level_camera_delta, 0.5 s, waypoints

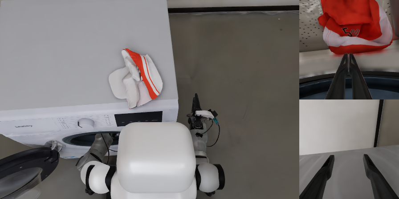R 221 1120 405, 5 10 99, -6 99 -10, 41. L -134 1235 328, 34 71 62, 92 -40 -4, 3. Camera 1610, 0 94 33, 100 0 0

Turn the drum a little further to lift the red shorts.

L477515496506506520499
